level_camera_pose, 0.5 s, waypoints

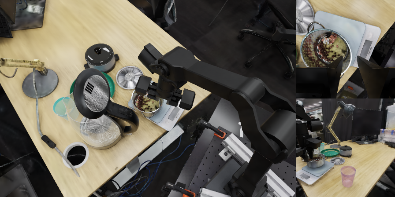R 52 602 301, -3 100 9, 94 6 -32, 30. Camera 698, 0 89 46, 100 0 0
R513650325497600509594506468030

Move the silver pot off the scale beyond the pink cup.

R513657325496600508594507467030
